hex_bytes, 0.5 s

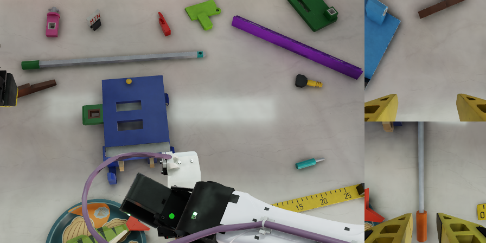R 28 782 181, -6 94 34, 99 1 14, 21. L -313 735 358, 7 100 5, 100 -7 3, 54. Camera 859, 4 91 41, 100 -4 0

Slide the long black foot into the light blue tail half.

800800800800800800C3F82B53B75F86180738667B
